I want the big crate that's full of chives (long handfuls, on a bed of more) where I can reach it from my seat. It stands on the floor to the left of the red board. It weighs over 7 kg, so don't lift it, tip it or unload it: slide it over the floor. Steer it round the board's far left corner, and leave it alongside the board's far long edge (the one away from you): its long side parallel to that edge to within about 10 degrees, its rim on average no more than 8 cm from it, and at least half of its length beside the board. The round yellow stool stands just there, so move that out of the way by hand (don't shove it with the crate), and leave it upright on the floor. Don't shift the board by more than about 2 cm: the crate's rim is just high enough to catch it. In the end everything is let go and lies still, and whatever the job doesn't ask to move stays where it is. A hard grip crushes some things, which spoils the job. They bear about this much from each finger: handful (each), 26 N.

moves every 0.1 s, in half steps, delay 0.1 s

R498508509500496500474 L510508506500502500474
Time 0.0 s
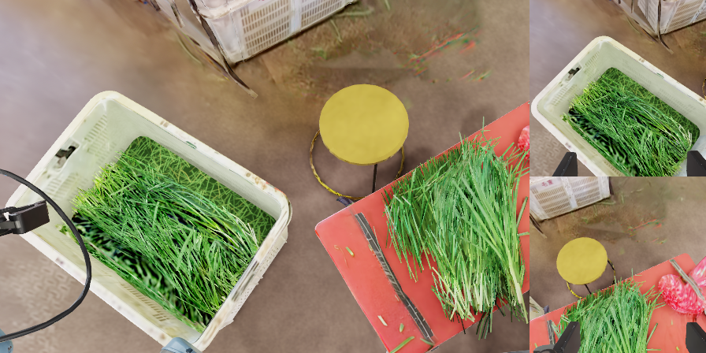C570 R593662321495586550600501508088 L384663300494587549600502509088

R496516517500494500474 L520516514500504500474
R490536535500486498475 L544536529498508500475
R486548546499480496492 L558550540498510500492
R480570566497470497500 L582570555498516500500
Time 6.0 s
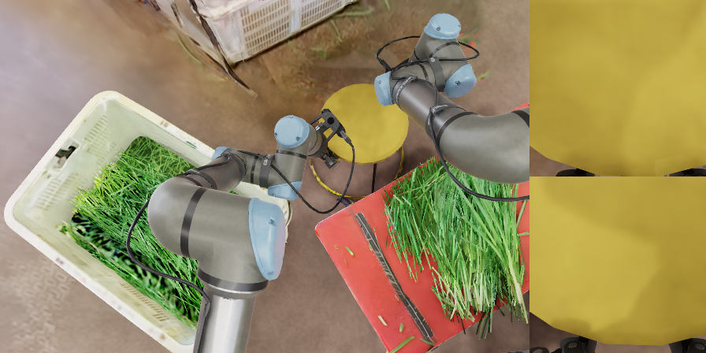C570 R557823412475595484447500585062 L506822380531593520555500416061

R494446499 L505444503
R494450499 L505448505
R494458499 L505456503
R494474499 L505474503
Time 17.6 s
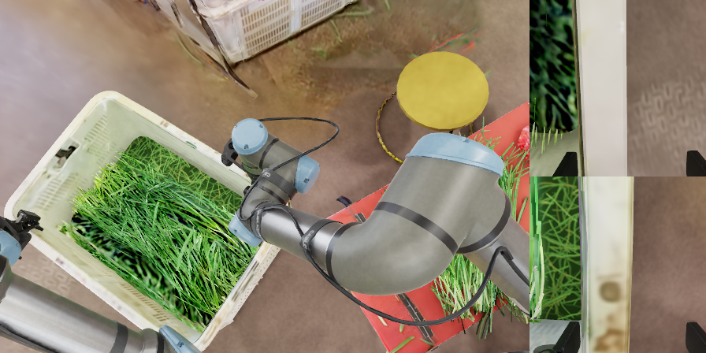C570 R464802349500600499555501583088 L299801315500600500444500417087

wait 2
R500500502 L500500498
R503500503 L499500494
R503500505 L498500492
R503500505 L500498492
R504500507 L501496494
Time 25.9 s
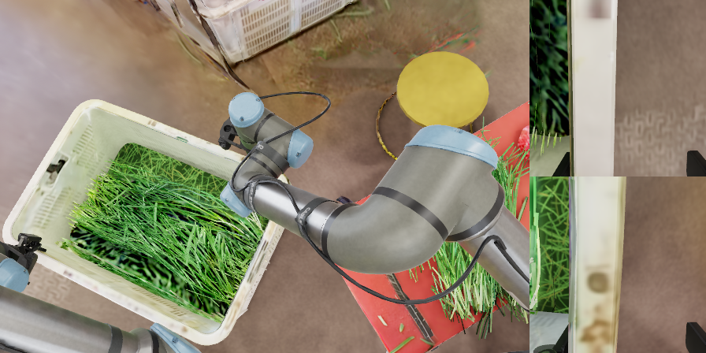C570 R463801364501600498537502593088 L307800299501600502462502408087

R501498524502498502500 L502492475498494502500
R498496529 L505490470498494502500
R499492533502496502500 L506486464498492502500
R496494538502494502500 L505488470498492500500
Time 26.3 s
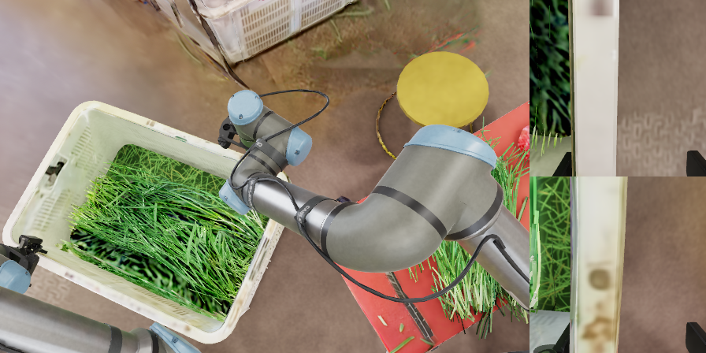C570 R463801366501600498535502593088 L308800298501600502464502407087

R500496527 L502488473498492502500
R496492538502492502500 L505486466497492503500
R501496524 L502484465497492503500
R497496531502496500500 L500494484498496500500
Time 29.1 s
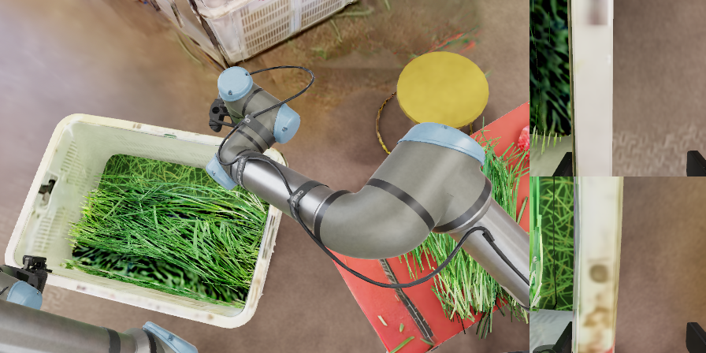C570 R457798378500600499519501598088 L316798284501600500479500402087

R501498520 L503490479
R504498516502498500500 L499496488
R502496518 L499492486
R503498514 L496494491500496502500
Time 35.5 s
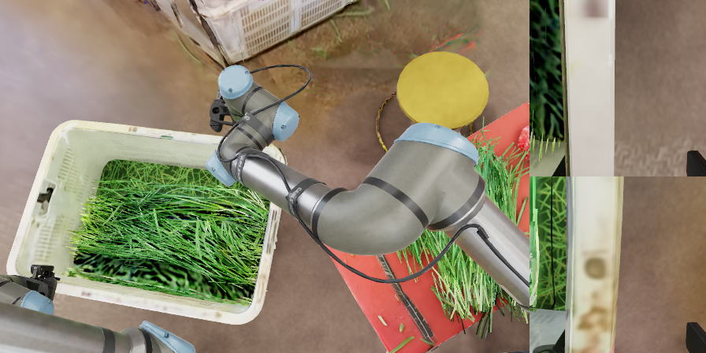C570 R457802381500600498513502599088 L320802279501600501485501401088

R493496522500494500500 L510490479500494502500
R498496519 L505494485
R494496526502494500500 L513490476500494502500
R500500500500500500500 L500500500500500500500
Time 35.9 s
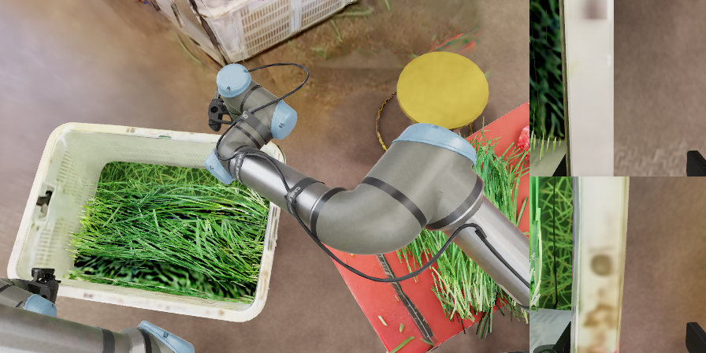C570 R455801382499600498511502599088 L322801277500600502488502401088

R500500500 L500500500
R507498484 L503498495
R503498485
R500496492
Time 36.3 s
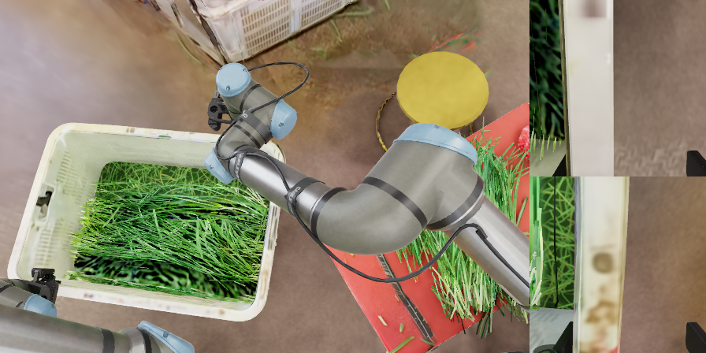C570 R455800381500600498510502599088 L322801277500600502488502401087

hold
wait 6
R500492492 L501496504
R498482484 L501492506
R498448482 L501486512
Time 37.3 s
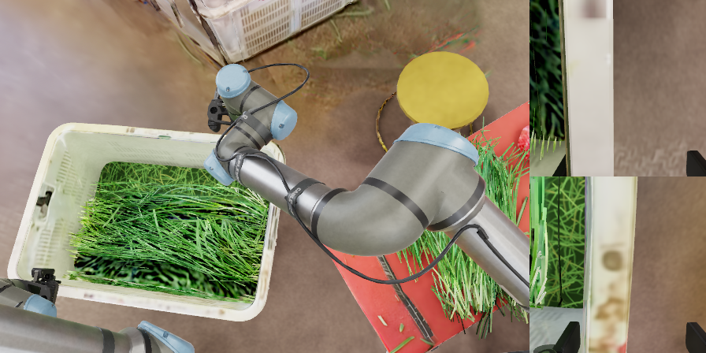C570 R455799380500600497511503599088 L322801277501600502488502401087

R497424486 L499480515
R495406458 L499470513
R489408425 L500460508
R485442378 L499448506
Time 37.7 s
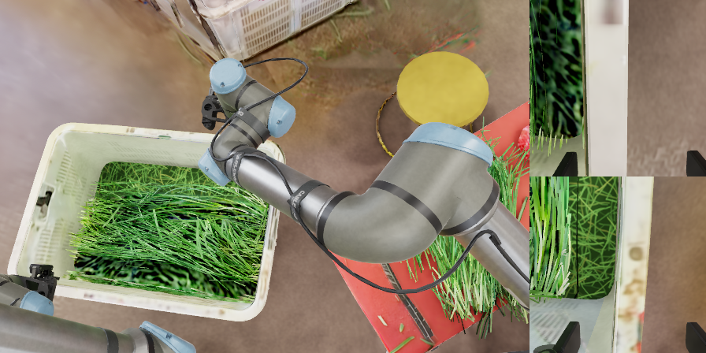C570 R455786375500600497511503599088 L322797279501600502488502401087

R480478357 L500440508
R478506341 L491432516500490502500
R478504341501500504500 L483430526500480502500
R478504341503502505500 L466450547500456500500
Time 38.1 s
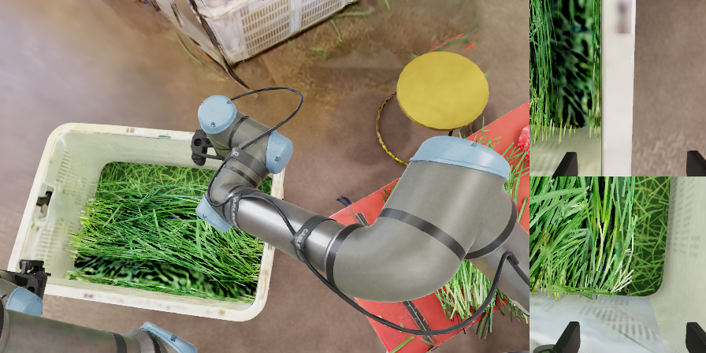C570 R451782348500600497510503599088 L322787281500600502491502400087

R478504341503502505500 L454470560500440500500
R476506341501502506500 L444494570500420500500
R478506343502502508500 L446504568500414500500
R478506343502502510500 L447512565500404498500
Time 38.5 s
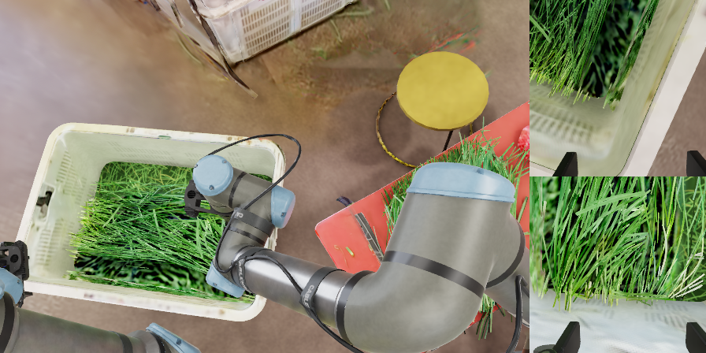C570 R447783319496600499512502599088 L313781291499600502531502405087

R478504341504504509500 L452510560500402498500
R477506343502502510500 L459508553498402498500
R477506345502502510500 L463508545498404500500
R481506365502502508500 L471506535498416500500
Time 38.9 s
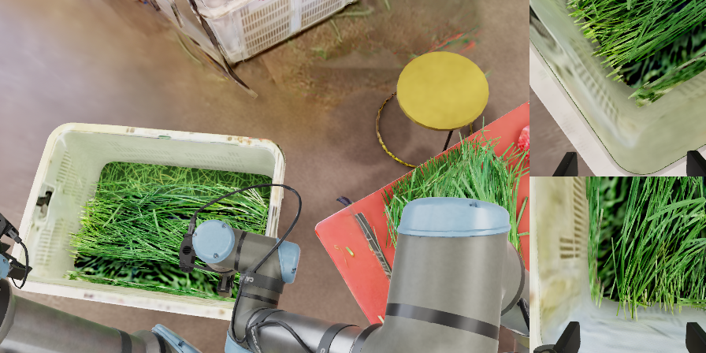C570 R443784286489599501513501599088 L304783303500600500585500447087

R483504383504504507500 L474506531500426500500
R488502419 L483504522500448500500
R491502443 L488504519500462500500
R496500474 L496502509500484500500
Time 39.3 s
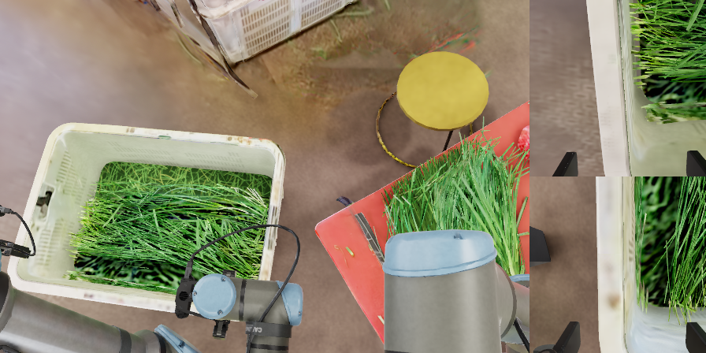C570 R440785270486599502515500599088 L300784307499600500598501481087

R500500490 L497500505500494500500
hold
hold
hold
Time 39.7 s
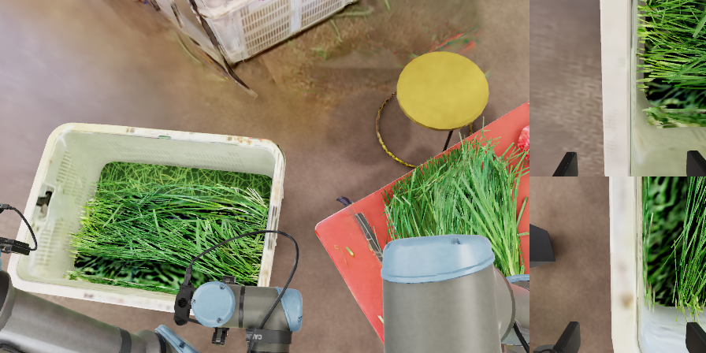C570 R440785267486599502515500599088 L300784308499600500599501485087

hold
R498514502 L497512507
R498526502 L496524511
R497546505 L497542515
R495554505 L499552513
R494556508 L502554508
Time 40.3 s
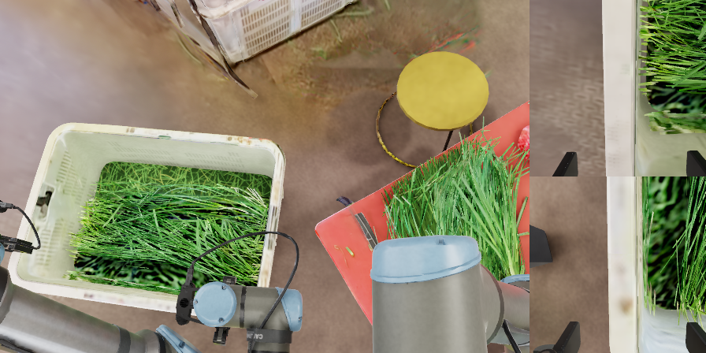C570 R440791268486599502515500599088 L299790310499600500599501485087

R494548508 L505548503
R494542510 L508542500
R496540509 L510542498
R497530513 L514532497
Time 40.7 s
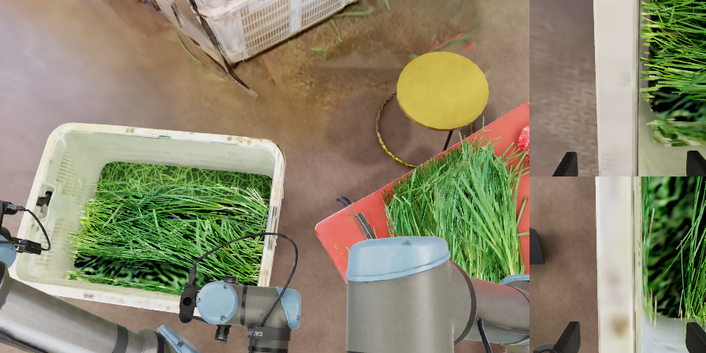C570 R439798269486599503515500599088 L300797310499600500599501485087

R499522515 L516522498
R499514515 L518514498
R501512514 L516512498
R500506508 L512508497
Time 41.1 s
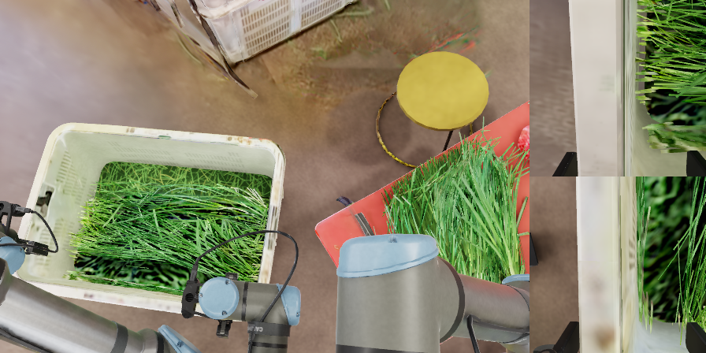C570 R438802271486599503515500599088 L302801310499600500599501485087

R499504504 L506504499
hold
hold
hold
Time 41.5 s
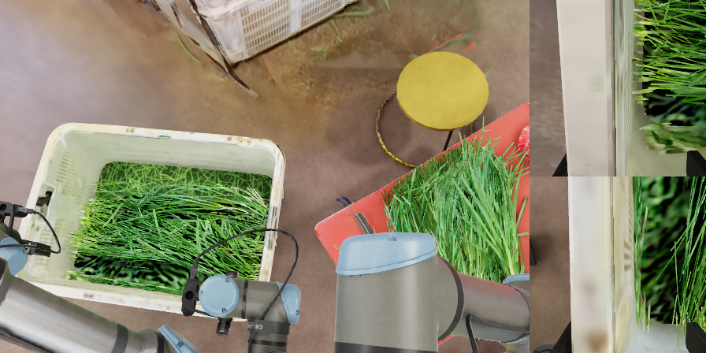C570 R438802272486599503515500599088 L303802309499600500599501485087

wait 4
L502500502
R500500502 L506500501
R503500503 L506500499
R503500505 L505498497
R504500507 L502496500
R504498507 L502494500
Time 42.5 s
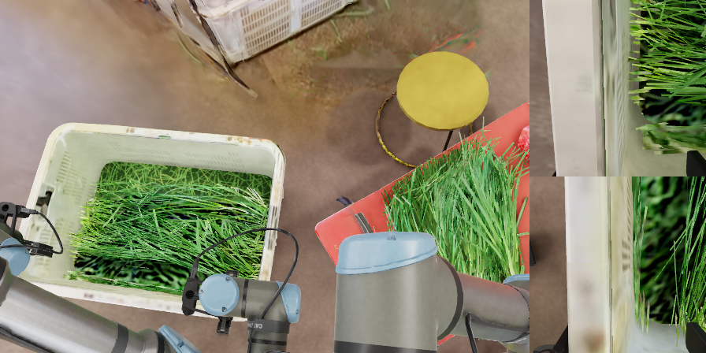C570 R439803273486599502515500599088 L304802309500600500599500485087

R506496509500498502500 L502494500
R506494509 L502494500500498500500
R507492515 L502494500
R506492519500498500500 L502492500502496500500
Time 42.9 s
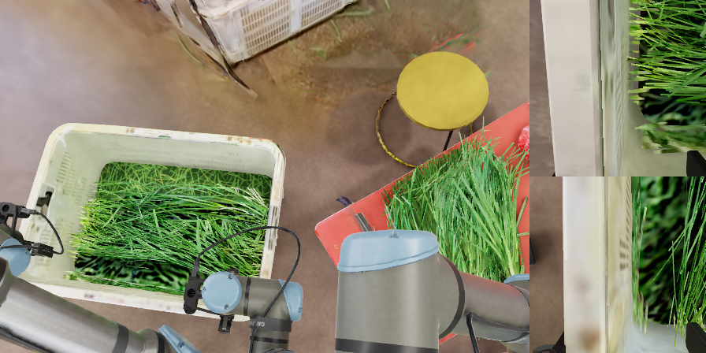C570 R439802274485599502513500599088 L305802309500600499599500486087

R505492521 L502492500
R503492522 L502494498500496500500
R503490524502498502500 L500496498
R504486534 L500496498500496500500
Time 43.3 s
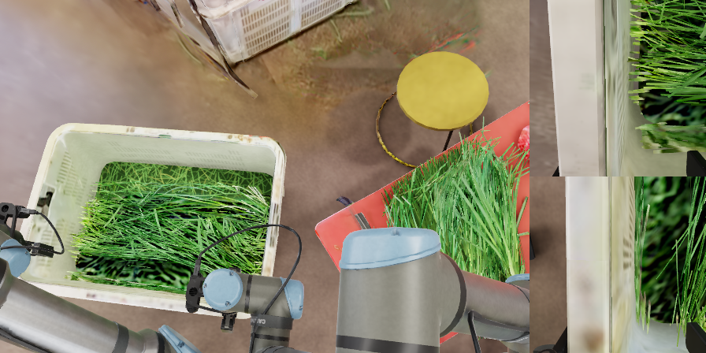C570 R441803274486599501512501599088 L306802308500600499599500488087

R506486536 L500494500
R505488532503498503500 L502494500
R504486536 L502496498500496500500
R503486538 L500496500
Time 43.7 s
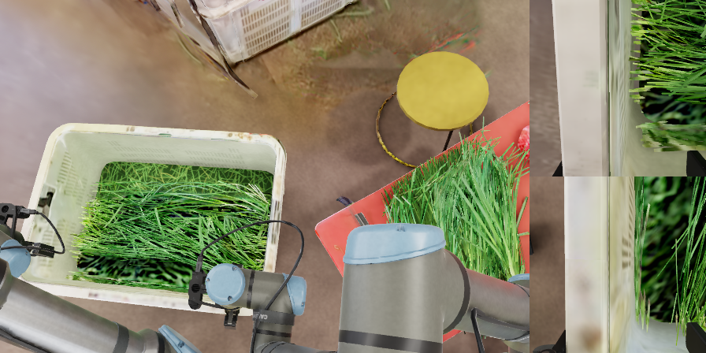C570 R442803276486599500510502599088 L306801308500600500599500489087

R505486540505498503500 L500496500
R500500500500500500500 L500500500
R500500500
R497500495
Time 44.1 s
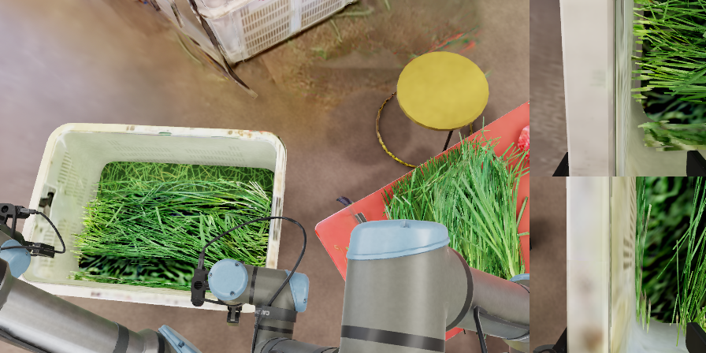C570 R444803277487599499508502600088 L306801308500600500600500491087

R496498499
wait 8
R498500500 L504500501
R498500502 L506500499
R501500504 L506500499
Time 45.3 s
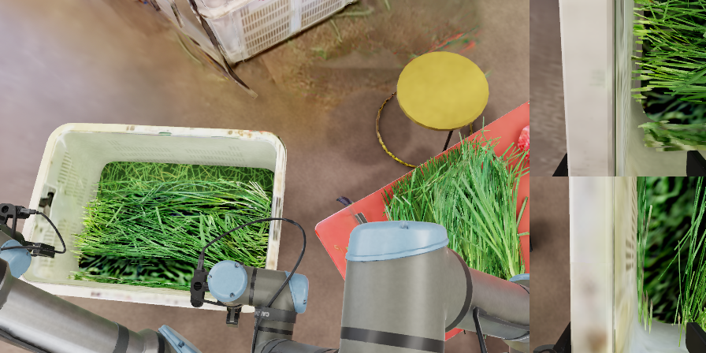C570 R443802277487599500509502600088 L307802308500600500600500491087

R501500506 L504498499
R502498508 L502494500
R504498507 L502494500
R504496509 L502492500
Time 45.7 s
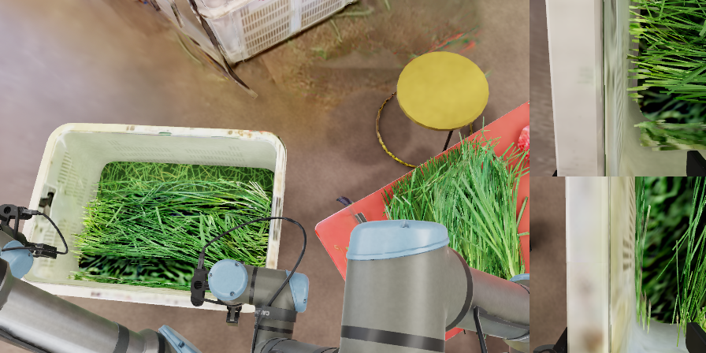C570 R443802278486599500509502600088 L308802307500600500600500491087

R504496509500498500500 L502494500
R507494513 L502492500500498500500
R507494515 L502492502
R508494517500498500500 L502492500
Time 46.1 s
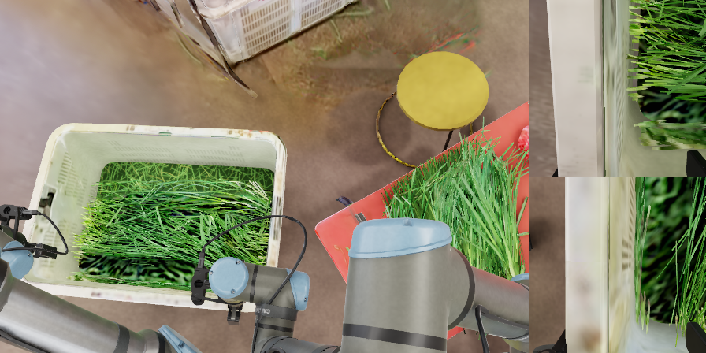C570 R444802278487599499508502600088 L308801307500600499600500491087

R504492519 L500494500
R509490523 L500496500500498500500
R506496517 L500496500
R504492519502500502500 L500494500
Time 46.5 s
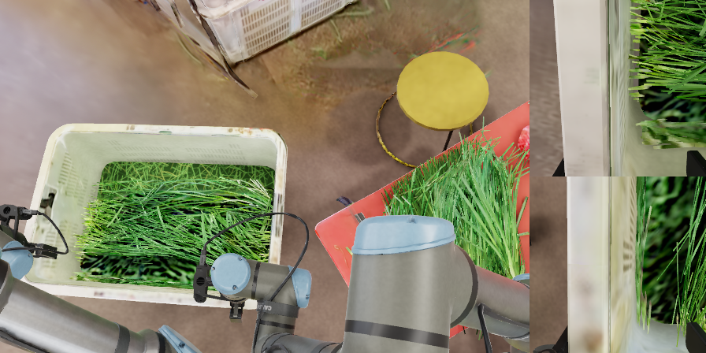C570 R445802279487599498507502600088 L309801307501600499600499493087

R507492523 L500494500500498502500
R504494518502498502500 L502496498
R503492522
R506490525 L502498500500498500500
